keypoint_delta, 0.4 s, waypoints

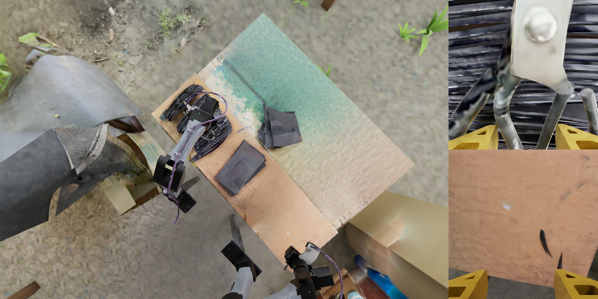R 318 1059 -393, 15 97 20, 81 0 -59, 41. L -81 1131 165, 1 100 2, 70 -2 71, 34. Camera 1212, 0 100 5, 100 0 0

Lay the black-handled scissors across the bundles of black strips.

R500500500503500497496500503 L503512504507502503486498481
